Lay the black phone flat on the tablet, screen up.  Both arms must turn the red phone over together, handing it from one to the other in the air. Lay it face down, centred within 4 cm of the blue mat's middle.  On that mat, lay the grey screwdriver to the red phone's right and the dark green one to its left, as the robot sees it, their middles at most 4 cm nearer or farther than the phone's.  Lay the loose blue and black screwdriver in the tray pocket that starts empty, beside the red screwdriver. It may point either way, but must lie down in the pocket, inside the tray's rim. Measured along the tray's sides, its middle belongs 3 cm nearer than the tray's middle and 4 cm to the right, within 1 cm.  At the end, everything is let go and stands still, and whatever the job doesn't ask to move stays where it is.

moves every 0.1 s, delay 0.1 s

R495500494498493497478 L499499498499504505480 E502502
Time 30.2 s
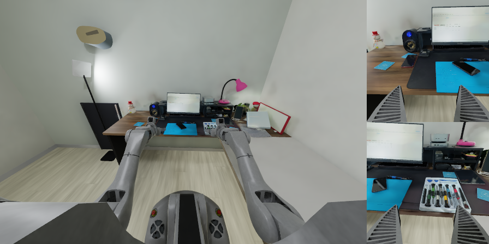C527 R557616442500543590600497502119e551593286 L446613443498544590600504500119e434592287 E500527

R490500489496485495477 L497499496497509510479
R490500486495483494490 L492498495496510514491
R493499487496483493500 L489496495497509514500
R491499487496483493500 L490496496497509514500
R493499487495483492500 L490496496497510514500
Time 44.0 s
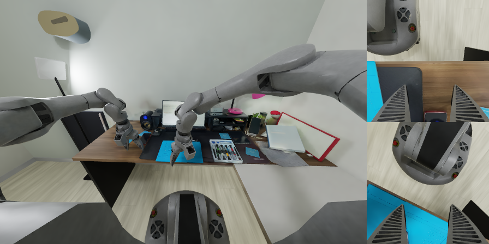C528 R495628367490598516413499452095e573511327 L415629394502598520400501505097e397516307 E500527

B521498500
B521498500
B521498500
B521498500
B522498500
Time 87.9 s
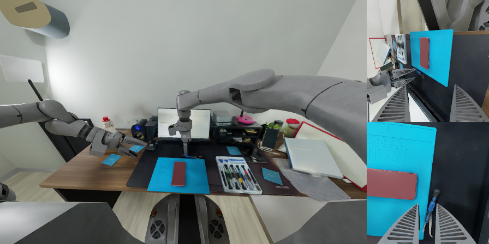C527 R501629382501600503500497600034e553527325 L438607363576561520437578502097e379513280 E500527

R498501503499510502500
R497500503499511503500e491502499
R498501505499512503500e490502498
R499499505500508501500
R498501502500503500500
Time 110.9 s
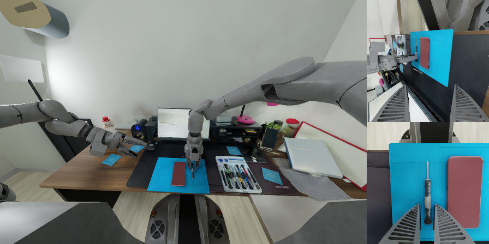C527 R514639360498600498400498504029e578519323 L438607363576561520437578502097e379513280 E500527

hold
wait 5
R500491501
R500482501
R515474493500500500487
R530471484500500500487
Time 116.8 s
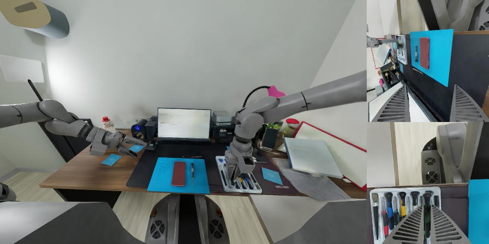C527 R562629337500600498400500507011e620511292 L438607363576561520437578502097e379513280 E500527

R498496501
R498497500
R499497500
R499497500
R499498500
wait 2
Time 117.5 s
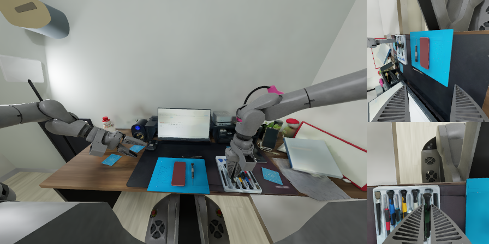C527 R562627337499600499400500507011e620509292 L438607363576561520437578502097e379513280 E500527

hold
R485500502
R470501503
R466504502499499500491
R466505501
R465504503
R467504503
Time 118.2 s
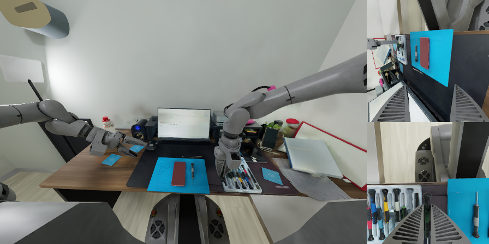C527 R547626339499600498400499506011e612508302 L438607363576561520437578502097e379513280 E500527

R467505503
R466505503
R467505503
R467504503
R466504504
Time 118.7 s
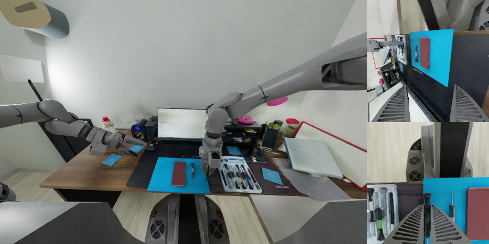C527 R529627340498600498400498505011e600508312 L438607363576561520437578502097e379513280 E500527

R467505504
R467505503500499500491
R465504503
R466504503
R466505503
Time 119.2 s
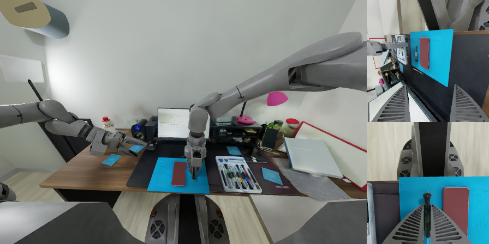C527 R510627342498600498400498504011e584510320 L438607363576561520437578502097e379513280 E500527

R465505503
R466504503e466503509
R466504502e465502507
R464503504
R464503504
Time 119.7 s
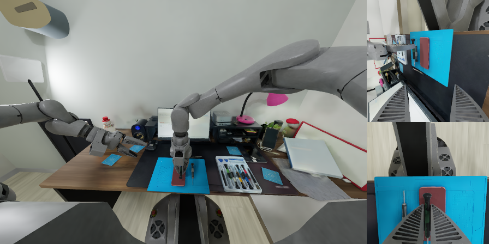C527 R494628344498600498400498504011e570512324 L438607363576561520437578502097e379513280 E500527

R465505503
R465506502
R468506501
R480505499e477500498
R488512498499499500491e483500498
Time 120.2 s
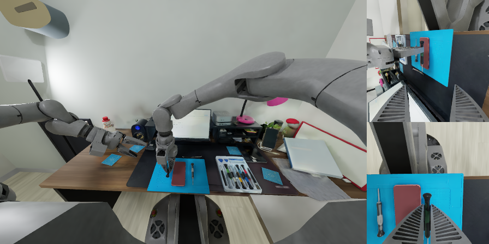C527 R478629346498600498400498505011e555517325 L438607363576561520437578502097e379513280 E500527

R493515502
R493516501
R495516500
R497514501
R499509501
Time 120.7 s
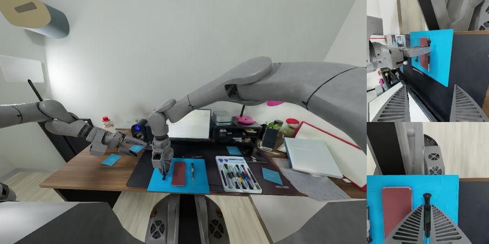C527 R473634346498600498400498504011e549520325 L438607363576561520437578502097e379513280 E500527

R501508501
R502509501e497499500
R503511501e497500500
R501506501
R501505501
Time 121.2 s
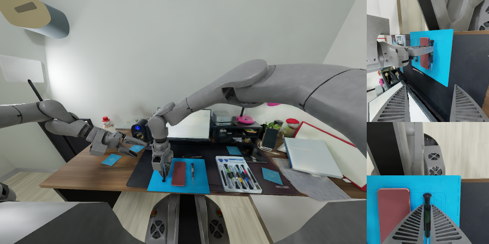C527 R473637345498600498400498504011e548521325 L438607363576561520437578502097e379513280 E500527

R502507501
R502507502
R502506502
R502505501501500500521
R502504501501499500521
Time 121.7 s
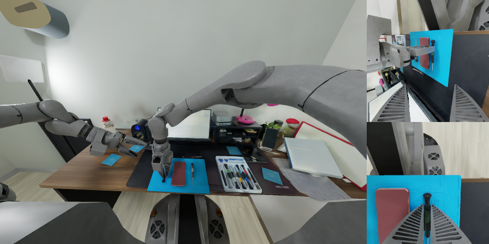C527 R472638345498600497400498504012e547521325 L438607363576561520437578502097e379513280 E500527

R503503503501500499517
R502501503
R501501501
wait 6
R501492500
R501484500
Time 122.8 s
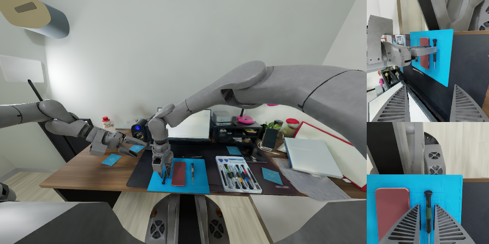C527 R473639346499600498400499504029e548521325 L438607363576561520437578502097e379513280 E500527

R505471508500500501540
R510463515500500501540
R515457520499500501540
R516456521499500501540
R517455524500500501535
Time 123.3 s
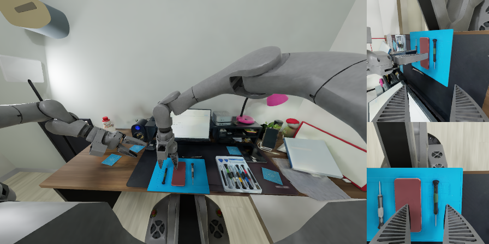C527 R480625352499600498400499504084e553513325 L438607363576561520437578502097e379513280 E500527

R517455523500499501518e512473497
R509471514500499501506e506480497
R502487506
R498497499
R498498498
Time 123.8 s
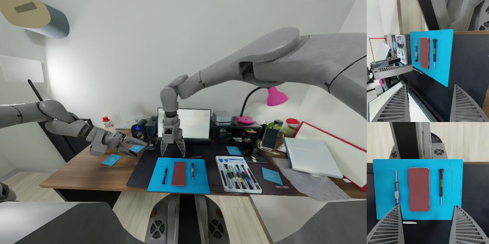C527 R485612359499600498400499504109e556506324 L438607363576561520437578502097e379513280 E500527

R498498498
R498498498
R498499499
hold
hold
hold
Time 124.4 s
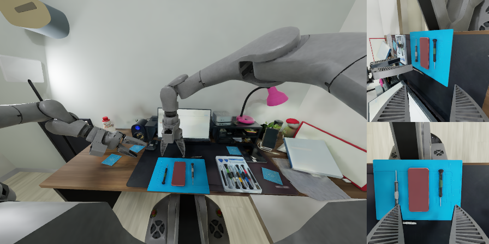C527 R485611359499600498400499503109e556506324 L438607363576561520437578502097e379513280 E500527

hold
hold
hold
hold
hold
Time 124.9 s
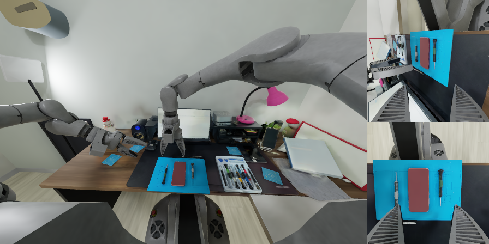C527 R485611359499600498400499503109e556506324 L438607363576561520437578502097e379513280 E500527

hold
hold
hold
hold
hold
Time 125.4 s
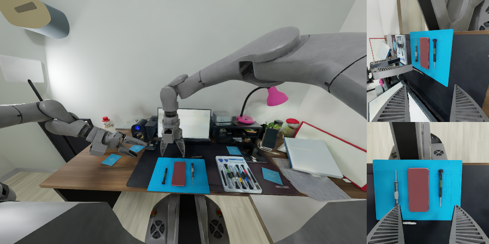C527 R485611359499600498400499503109e556506324 L438607363576561520437578502097e379513280 E500527

done
